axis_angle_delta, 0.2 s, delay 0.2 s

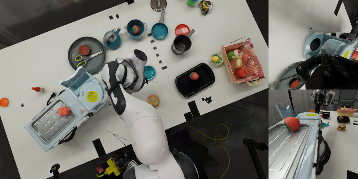R 598 49 166, -13 62 -78, -36 70 61, 1. Camera 462 -56 1141, 8 -3 -100, -39 -92 0

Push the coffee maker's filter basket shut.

position: -1.5 1.9 0.4; rotation: 0.15 -0.90 -0.40 2.2; gripper: 0.0
